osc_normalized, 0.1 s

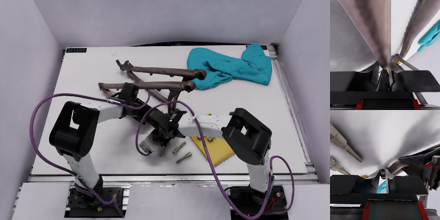R 279 31 35, 34 21 -92, 61 69 38, 17. L 336 89 28, 34 -44 -83, 66 -51 55, 28. Camera -176 24 953, 51 1 -86, 0 -100 -2

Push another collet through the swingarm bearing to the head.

[0.014, -0.011, -0.001, 0.000, 0.000, 0.000, 1.00, 0.000, 0.000, 0.000, 0.000, 0.000, 0.000, 1.00]
